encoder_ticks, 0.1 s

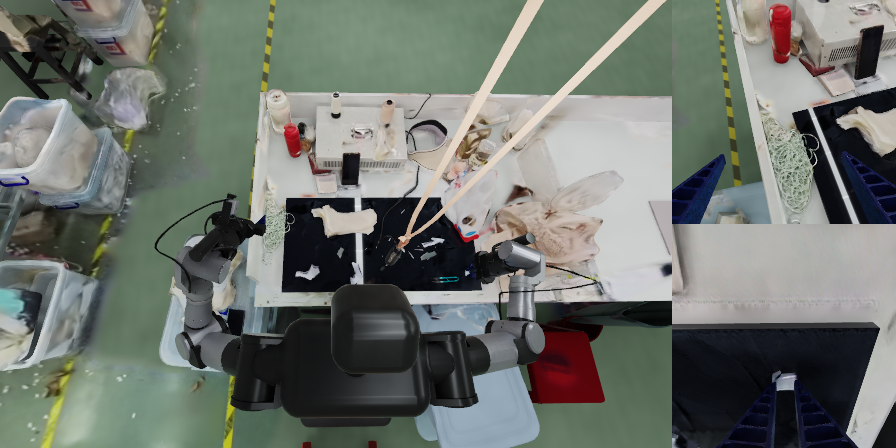R joints -13 -61 -5 -71 -70 89 -17, 281 -506 14, 1 11 -99, -100 -1 -1, 18. L joints -14 47 29 -131 59 87 83, 439 323 280, 78 -21 -59, -25 -97 1, 103. Camera 65 49 1215, 34 -2 -94, -1 -100 1
1905,1356,1989,1244,1255,3057,1854,18,1894,2579,2377,562,2715,3042,2993,103

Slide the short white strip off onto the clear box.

2004,1342,1936,1186,1231,3046,1843,12,1894,2579,2377,562,2715,3042,2993,103
